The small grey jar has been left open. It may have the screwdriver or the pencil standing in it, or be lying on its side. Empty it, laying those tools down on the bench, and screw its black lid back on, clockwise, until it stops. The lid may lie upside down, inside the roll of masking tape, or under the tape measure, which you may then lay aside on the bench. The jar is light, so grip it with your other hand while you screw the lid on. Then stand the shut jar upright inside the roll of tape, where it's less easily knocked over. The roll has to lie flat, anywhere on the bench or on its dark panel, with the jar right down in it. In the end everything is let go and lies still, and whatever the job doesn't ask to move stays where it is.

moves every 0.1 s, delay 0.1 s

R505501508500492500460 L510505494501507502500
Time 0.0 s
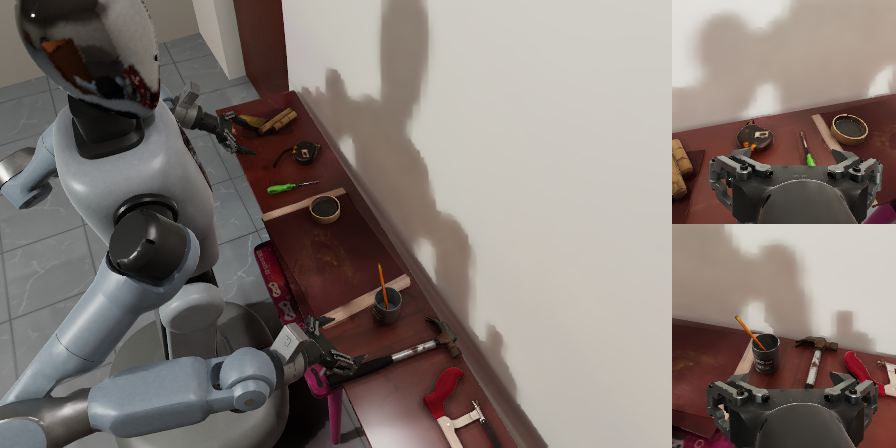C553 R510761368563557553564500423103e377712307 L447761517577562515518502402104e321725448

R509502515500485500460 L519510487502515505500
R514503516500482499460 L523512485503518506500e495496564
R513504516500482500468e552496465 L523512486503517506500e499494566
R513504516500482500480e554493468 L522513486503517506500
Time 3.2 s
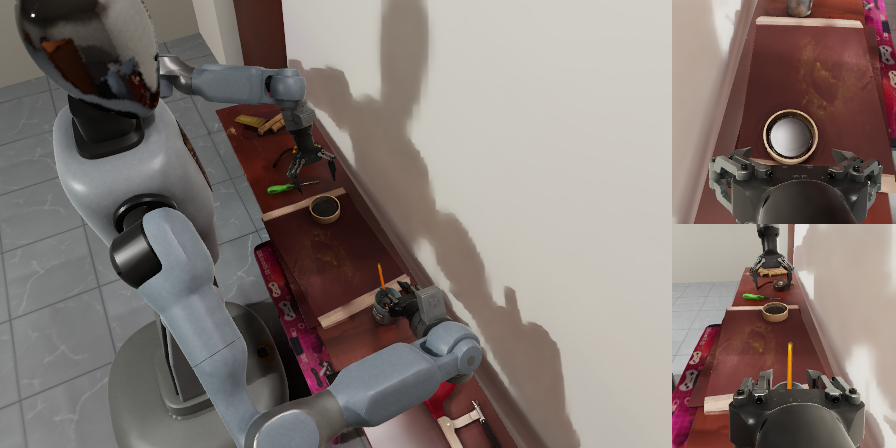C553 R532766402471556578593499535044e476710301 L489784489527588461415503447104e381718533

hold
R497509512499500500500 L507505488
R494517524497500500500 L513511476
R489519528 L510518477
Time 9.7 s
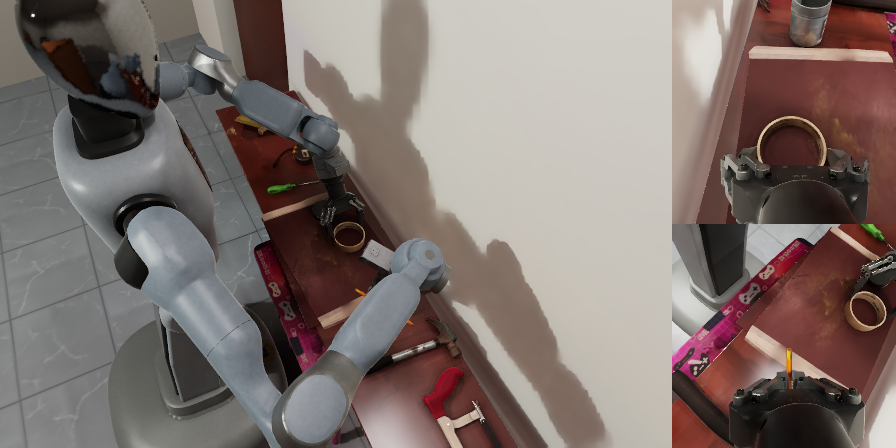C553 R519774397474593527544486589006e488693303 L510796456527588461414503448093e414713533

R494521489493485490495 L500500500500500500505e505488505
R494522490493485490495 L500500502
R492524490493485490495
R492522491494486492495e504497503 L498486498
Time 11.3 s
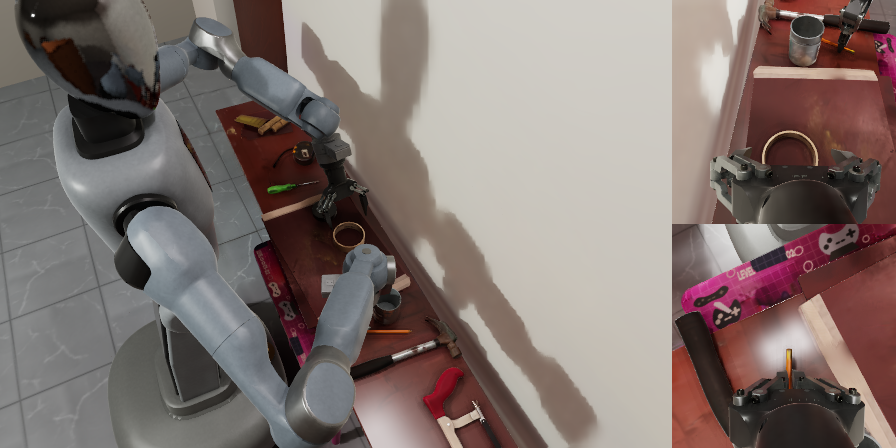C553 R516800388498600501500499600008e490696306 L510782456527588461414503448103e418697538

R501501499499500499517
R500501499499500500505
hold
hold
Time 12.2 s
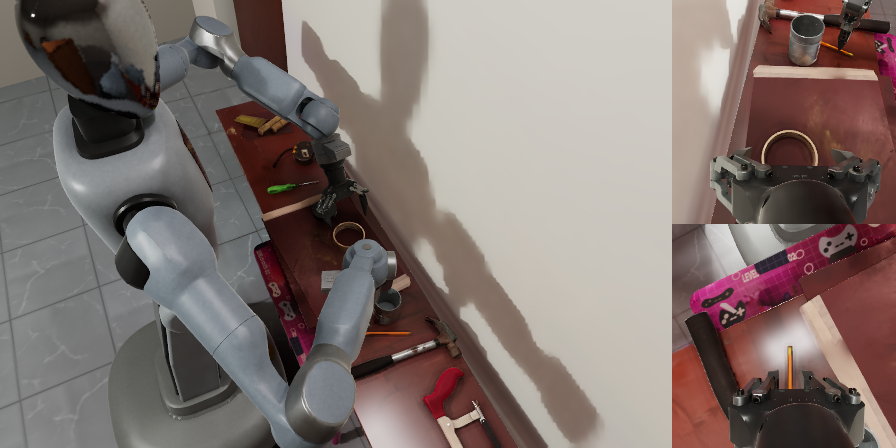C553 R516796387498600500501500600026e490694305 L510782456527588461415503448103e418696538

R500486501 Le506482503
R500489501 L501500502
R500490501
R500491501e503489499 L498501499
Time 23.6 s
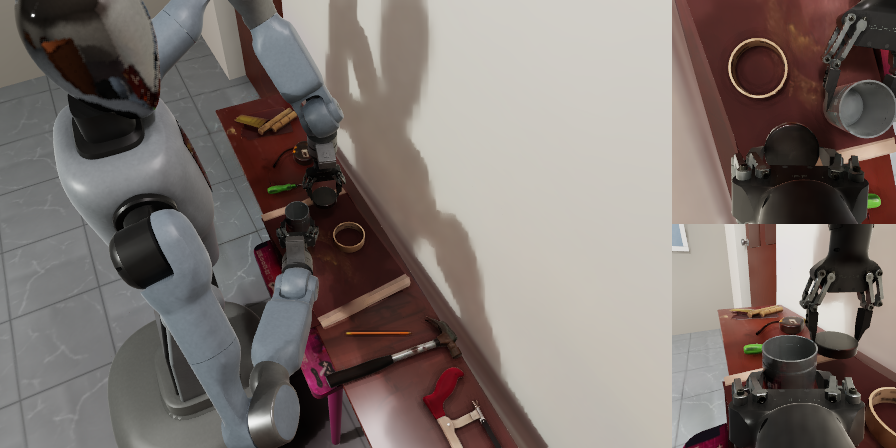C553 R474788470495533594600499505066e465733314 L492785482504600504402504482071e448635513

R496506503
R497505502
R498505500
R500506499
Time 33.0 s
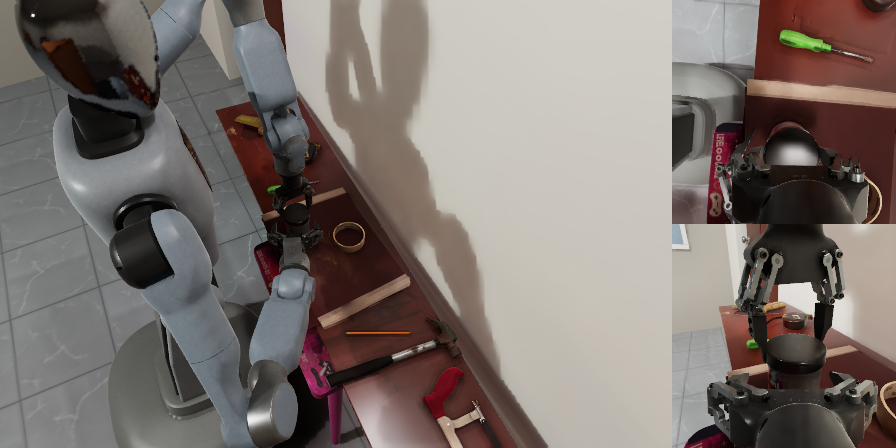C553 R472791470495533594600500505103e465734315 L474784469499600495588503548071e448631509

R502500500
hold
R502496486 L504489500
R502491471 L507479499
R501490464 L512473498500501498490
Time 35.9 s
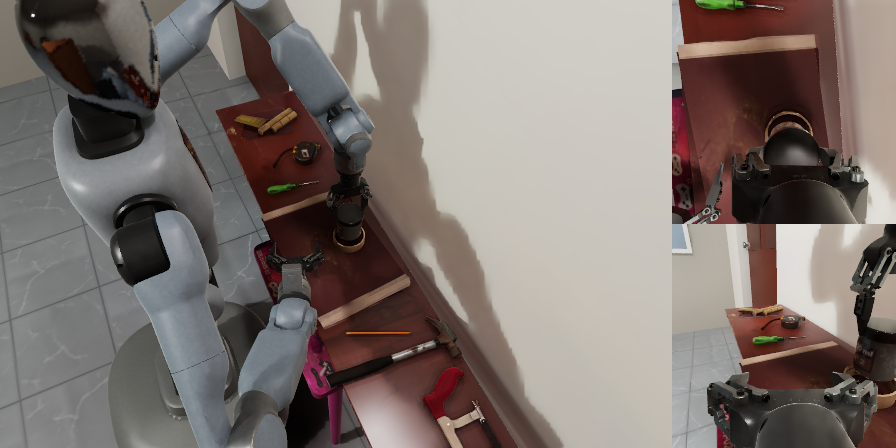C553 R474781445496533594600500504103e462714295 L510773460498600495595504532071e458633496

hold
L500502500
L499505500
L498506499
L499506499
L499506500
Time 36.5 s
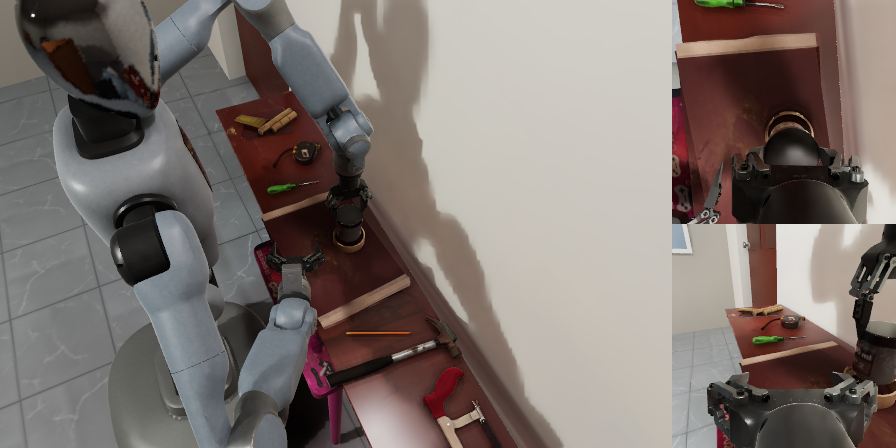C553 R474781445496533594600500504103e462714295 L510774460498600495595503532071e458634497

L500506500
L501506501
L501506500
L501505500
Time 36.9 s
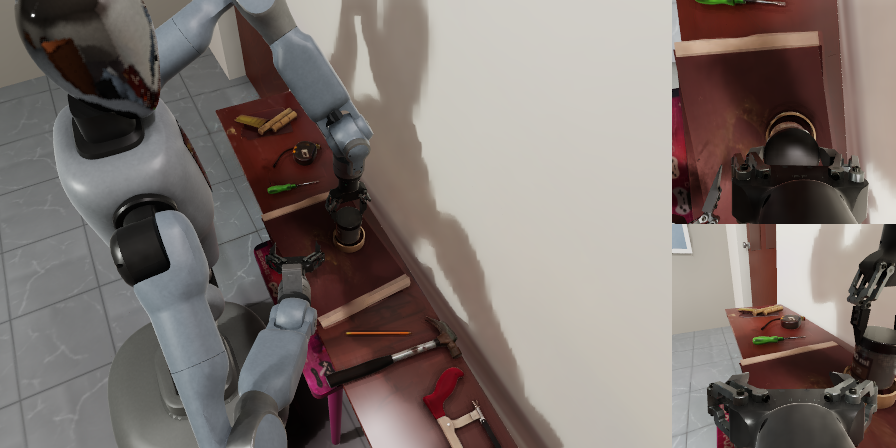C553 R474781445496533594600500504103e462714295 L510777460498600495594504533071e459635497

L501505500e501507504
L501506501e501508505
L501506500
L501506500
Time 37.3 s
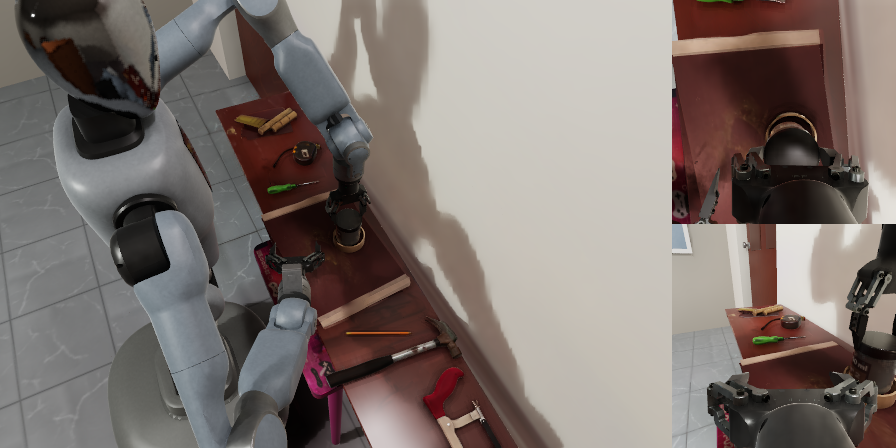C553 R474781445496533594600500504103e462714295 L509779460498600495595504532071e460638498

L501505500
L501505500
L501506500
L501507500
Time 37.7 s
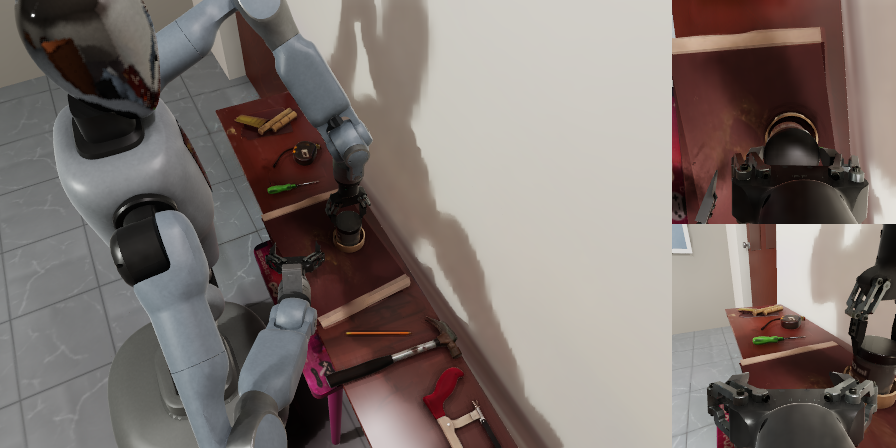C553 R474781445496533594600500504103e462714295 L509781460498600495594504533071e460639498

L501505500
L501504500
L502504500
L501505500
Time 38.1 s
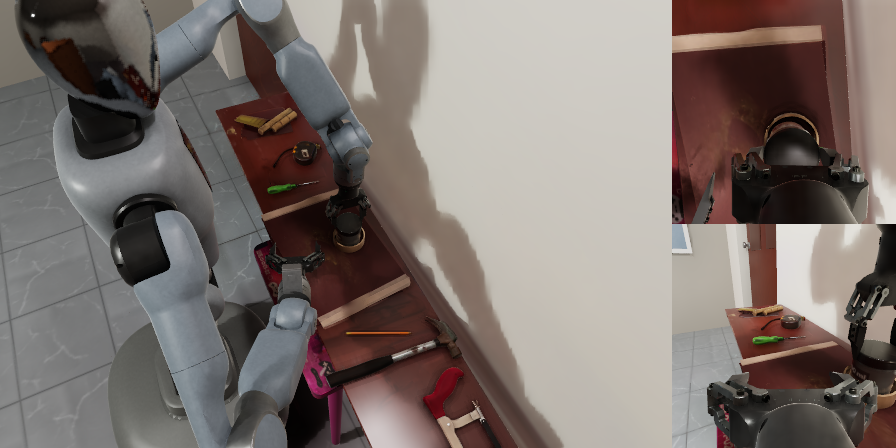C553 R474781445496533594600500504103e462714295 L510783460498600495594504533071e461641498

L501504501
L501504501
L500500500
hold
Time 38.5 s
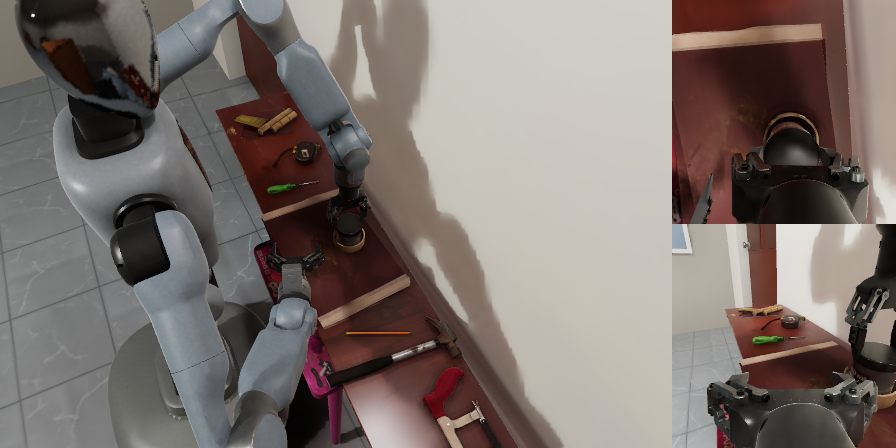C553 R474781445496533594600500504103e462714295 L510784460498600495594504533071e461641498

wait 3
L500500500500500500525
L500500500500500500525
L500500500500500500522
L501500500500500500507
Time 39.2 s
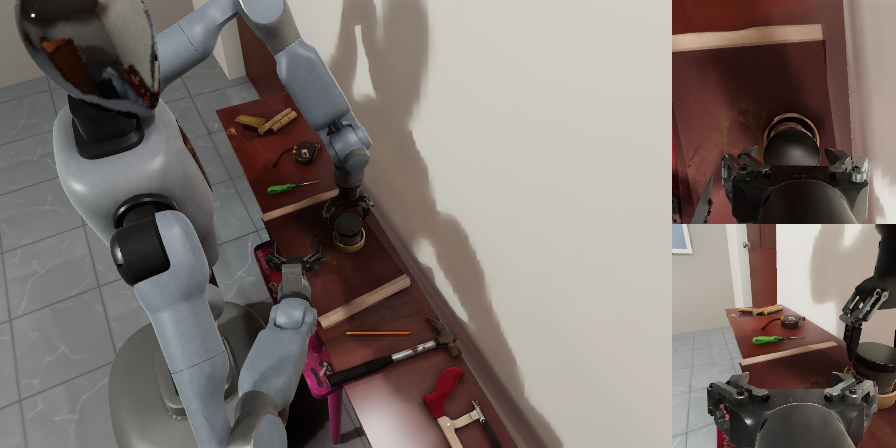C553 R474781445496533594600500504103e462714295 L510784460498600496595504532091e461641498

hold
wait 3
L500481500
L500461500
L503455500
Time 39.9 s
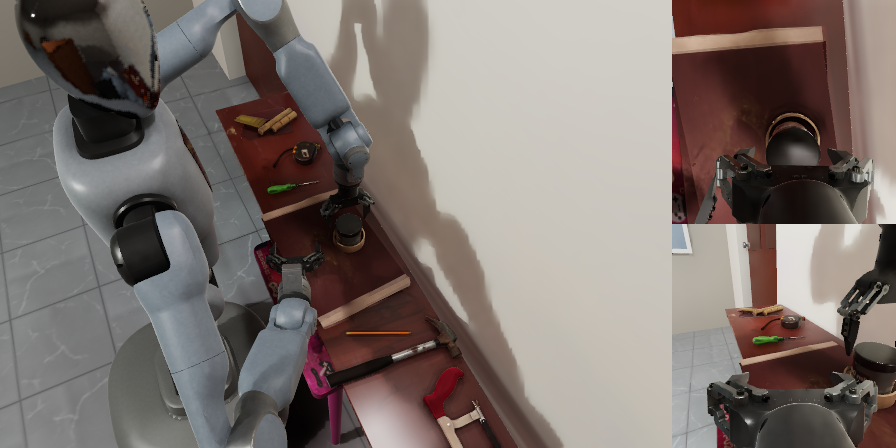C553 R474781445496533594600500504103e462714295 L509779460497600495595504532095e460639498

L501461500
L499473500
L500481500
L499491500
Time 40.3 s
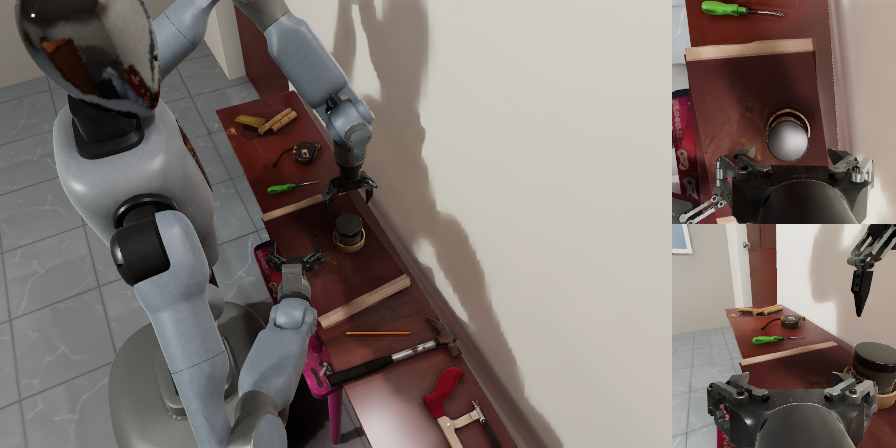C553 R474781445496533594600500504103e462714295 L510765460498600495595503532095e455629498

L500497500
hold
hold
hold
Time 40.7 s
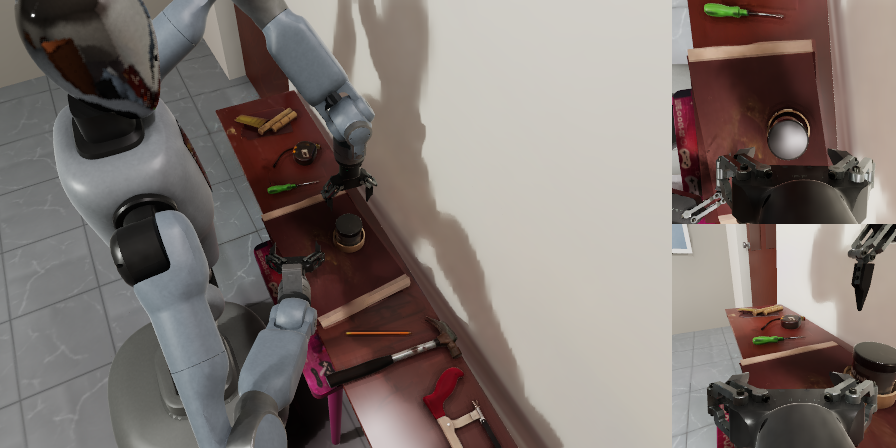C553 R474781445496533594600500504103e462714295 L510764460498600495595503532095e454628498

hold
hold
hold
hold
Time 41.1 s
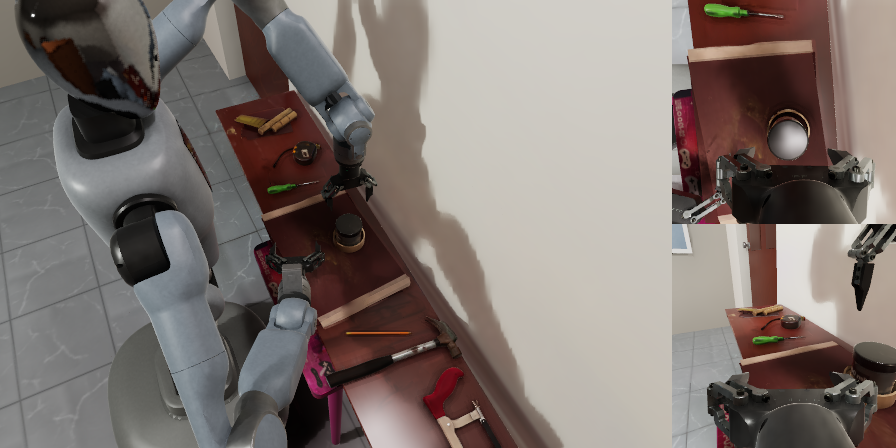C553 R474781445496533594600500504103e462714295 L510764460498600496595503532095e454628498

hold
hold
hold
hold
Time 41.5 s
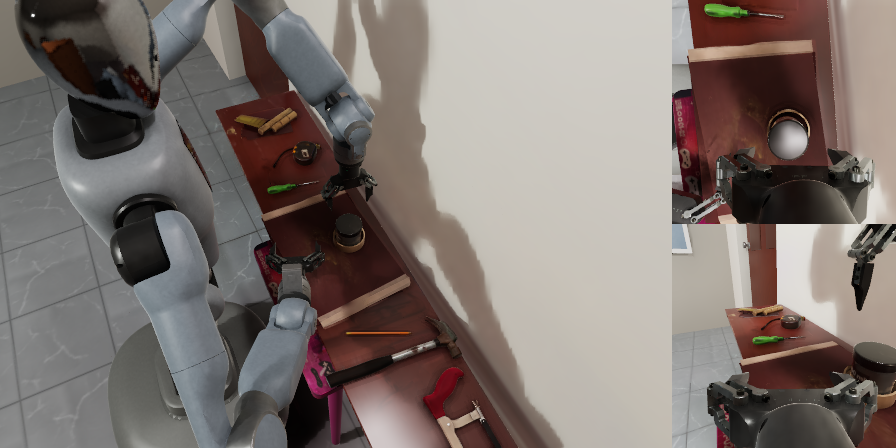C553 R474781445496533594600500504103e462714295 L510764460498600496595503532095e454628498

hold
hold
hold
hold
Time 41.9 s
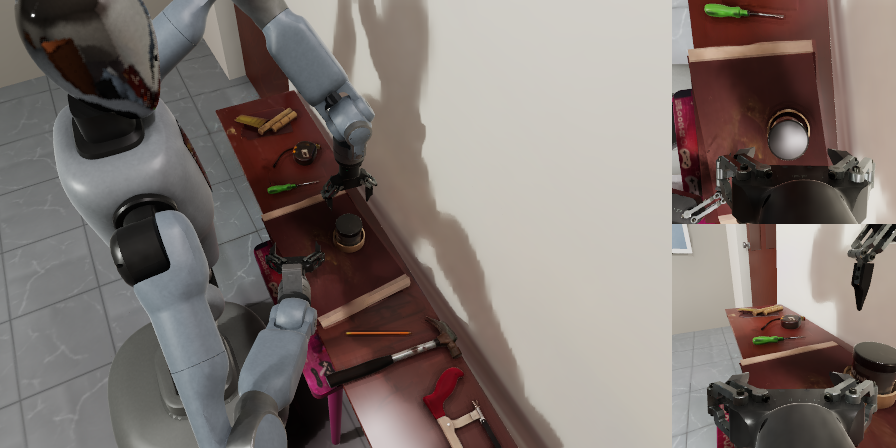C553 R474781445496533594600500504103e462714295 L510764460498600496595503532095e454628498

done
